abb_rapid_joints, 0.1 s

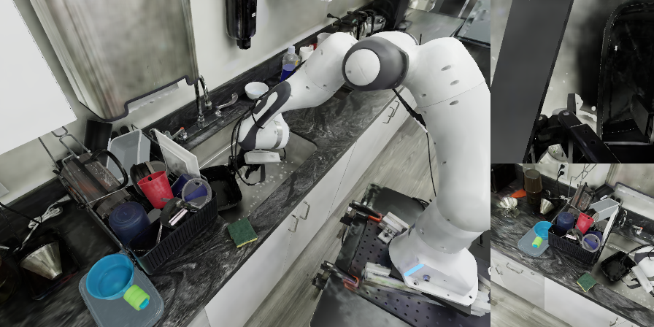R joints -21 49 14 -108 24 161 1, 635 -58 -59, 17 28 -94, 59 74 33, 54. Camera 219 557 784, 37 -59 -72, -84 -54 0
MoveAbsJ [-21.3,49.4,13.7,-107.6,24.5,160.9,0.8], vmax, fine, tool0;
g_MoveTo 54.0;

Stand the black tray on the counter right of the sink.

MoveAbsJ [-18.6,57.4,12.2,-100.0,23.3,161.8,1.6], vmax, fine, tool0;
g_MoveTo 53.7;
